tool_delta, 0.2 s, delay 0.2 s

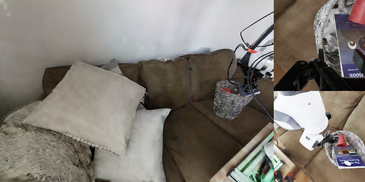R 832 490 824, 8 98 19, 25 -21 95, 52. Camera 832, 3 56 83, 100 -6 0

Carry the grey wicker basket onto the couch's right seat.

R505493471502502503501
